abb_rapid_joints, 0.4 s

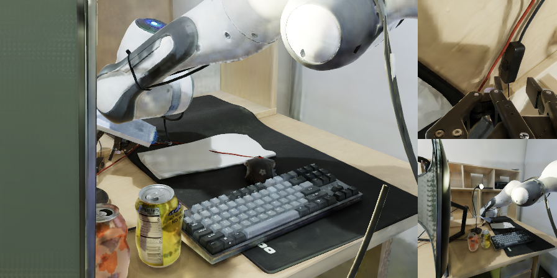R joints 26 71 -10 -58 19 159 39, 838 303 38, 48 18 -86, 41 82 40, 37. Camera -197 609 484, 81 -45 -37, -48 -87 0
MoveAbsJ [26.3,71.0,-9.9,-57.5,19.3,159.0,38.7], vmax, fine, tool0;
g_MoveTo 37.1;

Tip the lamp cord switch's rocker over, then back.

MoveAbsJ [26.3,73.1,-10.0,-54.7,19.0,158.0,39.4], vmax, fine, tool0;
g_MoveTo 37.6;
